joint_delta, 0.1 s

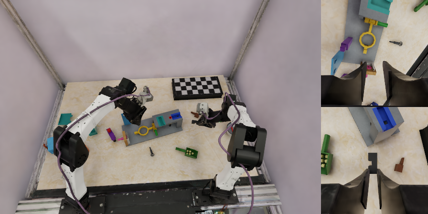R joints -15 99 68 -53 -53 -94, 349 -282 115, 27 75 -60, 96 -22 15, 18. L joints -30 114 108 -63 22 24, 349 44 172, 8 -49 -87, -86 -47 18, 37. Camera -131 -43 983, 56 -3 -83, -6 -100 0

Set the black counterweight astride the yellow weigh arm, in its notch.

R564424505503422530482 L514506620418591375501
